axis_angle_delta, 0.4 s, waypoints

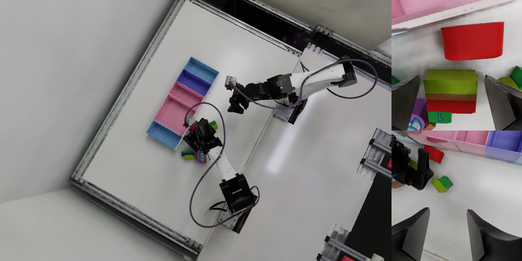R 259 -92 206, 65 38 -66, 24 -92 -30, 53. L 319 88 30, 48 -10 -87, -25 -97 -3, 88. Camera 276 203 1336, 6 -10 -99, -88 -48 0

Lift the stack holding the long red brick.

right rotation: -0.65 0.24 -0.72 0.6; gripper: 5.2
left position: 0.9 -0.2 -0.8; rotation: -0.10 -0.89 -0.44 1.3
